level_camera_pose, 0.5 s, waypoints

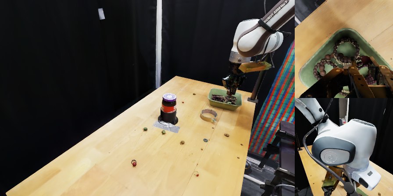R 446 379 716, 2 100 -3, -96 2 -27, 27. Camera 484, 0 50 87, 100 1 0
R612595429502600497404502473027

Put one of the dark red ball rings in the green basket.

R618604431500600500404500471000
